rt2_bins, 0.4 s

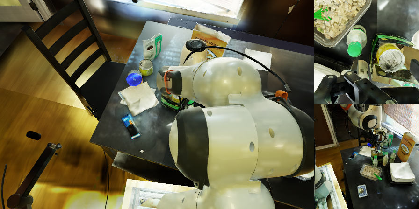R 505 59 203, 4 0 -100, 19 98 1, 81. Camera 8 126 1035, 46 6 -89, 12 -99 0

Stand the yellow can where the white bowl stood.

0 136 134 115 128 129 129 22
